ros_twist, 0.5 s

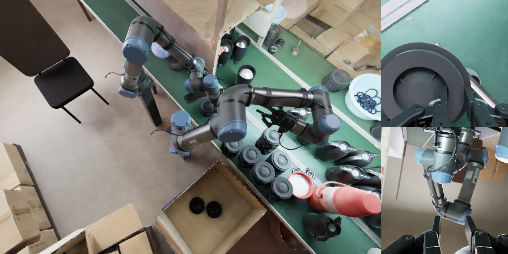R 301 -522 487, -27 96 -8, -93 -29 -22, 32. L 283 -298 150, 14 -25 -96, -60 -79 12, 21. Camera -242 -622 1361, 23 27 -94, 76 -65 0

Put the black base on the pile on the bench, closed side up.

right_twist: {linear: {x: 0.000, y: 0.000, z: 0.000}, angular: {x: 0.00, y: 0.00, z: 0.00}}
right_gripper: {position: 0.031}
left_twist: {linear: {x: -0.071, y: 0.115, z: -0.037}, angular: {x: 0.41, y: 0.20, z: 0.02}}
left_gripper: {position: 0.000}
